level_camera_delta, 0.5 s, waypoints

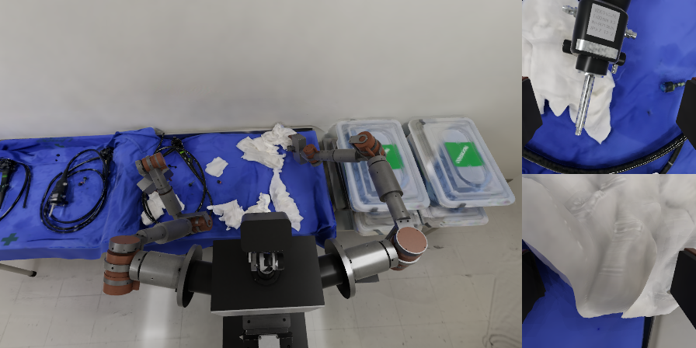R 176 1256 906, -32 55 78, -16 -84 53, 71. L -472 1177 604, -5 97 24, 71 -14 69, 72. Camera 1321, 0 87 49, 100 0 0

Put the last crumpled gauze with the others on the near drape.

R499496499501500500501 L502501499500500500500
